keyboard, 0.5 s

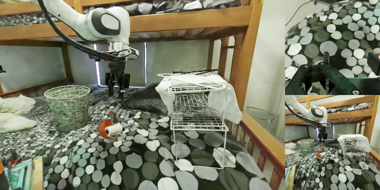R -122 184 590, -11 97 -19, -73 5 68, 70. Camera 533, -1 30 96, 100 4 0

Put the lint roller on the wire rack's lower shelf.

> a8 f74 w111 i2 l1 x1
